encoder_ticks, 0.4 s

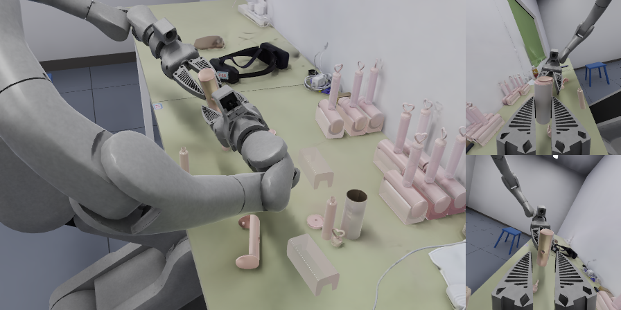R joints -52 -46 -65 -78 30 41 46, 425 78 169, 0 99 -15, 91 6 41, 60. L joints 96 69 20 -91 -39 -38 -48, 423 146 171, 33 -91 -23, -91 -25 -32, 41. Camera 161 -839 677, 26 78 -57, 95 -31 0
1456,1520,1307,1160,2389,2514,2574,60,3143,2829,2273,1014,1605,1617,1498,41

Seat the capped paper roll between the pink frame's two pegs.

1402,1427,1310,1028,2381,2459,2494,62,3174,2861,2277,955,1476,1746,1487,25
